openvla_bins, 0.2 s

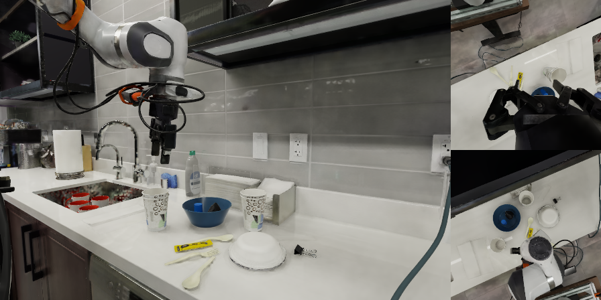R -176 27 652, -13 98 17, -51 -21 83, 89. Camera 345, -1 -100 -10

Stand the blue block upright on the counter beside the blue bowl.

134 140 147 125 140 127 161
